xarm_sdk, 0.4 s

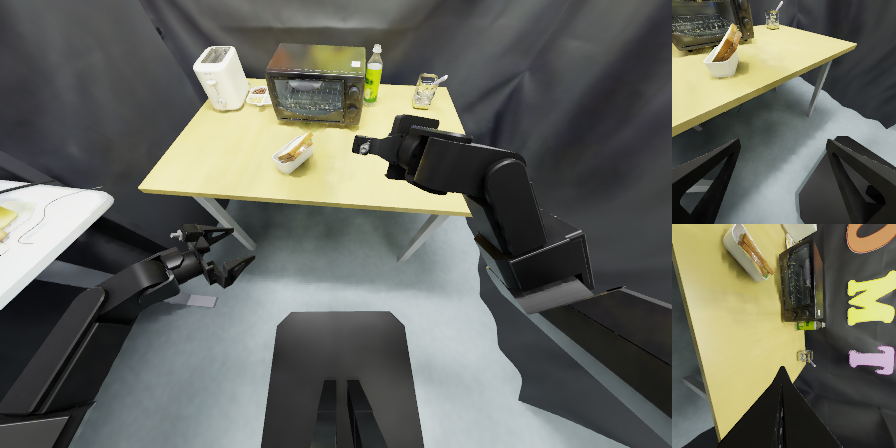R 560 -91 243, 87 19 -46, 48 -14 86, 0. L 406 261 70, 63 -65 -43, -72 -70 0, 99. Base. Camera 218 22 500, 50 0 -87, 0 -100 0
right.set_servo_cartesian([560.0, -90.9, 243.4, 117.8, -12.4, 95.6])
right.set_gripper_position(0)
left.set_servo_cartesian([405.8, 261.0, 70.4, 179.6, -64.8, -45.3])
left.set_gripper_position(844)
base.move(0.0, 0.0, 0.0)

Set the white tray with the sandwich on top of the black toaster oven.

right.set_servo_cartesian([560.0, -90.8, 243.3, 117.9, -12.4, 95.5])
left.set_servo_cartesian([405.8, 260.9, 70.3, 179.8, -64.8, -45.5])
left.set_gripper_position(842)
base.move(18.8, -6.4, 0.7)
